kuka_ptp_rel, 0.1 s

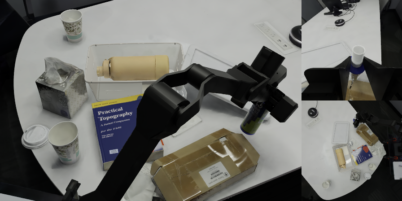R joints -37 135 96 -2 -2 6, 500 -362 205, 64 -42 -65, -62 -78 -11, 24. Camera -247 -179 922, 67 14 -73, 20 -98 0

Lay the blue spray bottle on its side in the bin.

PTP_REL {A1 -0.03, A2 0.02, A3 -0.10, A4 0.16, A5 -0.03, A6 -0.01}
GRIP(0.0)
